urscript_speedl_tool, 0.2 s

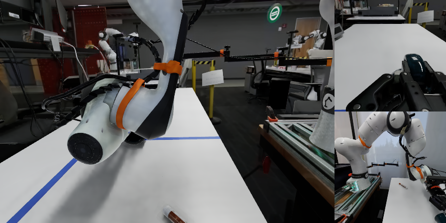R -132 178 636, 7 8 99, 100 0 -7, 26. Camera 310, -1 28 96, 100 4 0

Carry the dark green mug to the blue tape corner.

speedl(in_tool([0.000, 0.000, 0.000, 0.02, 0.00, 0.00]), a=5)
rq_move(255)
